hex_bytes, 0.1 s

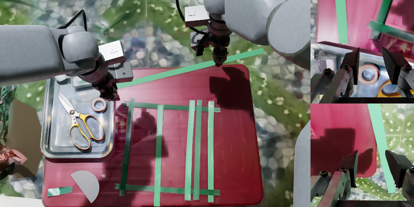R 187 970 503, 12 99 -1, 2 1 100, 40. L -111 967 390, 20 98 5, 24 0 -97, 34. Camera 1033, 0 94 35, 100 0 0

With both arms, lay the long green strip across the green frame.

7978308187FA7E17BA96282E7C28198087F07E5A64
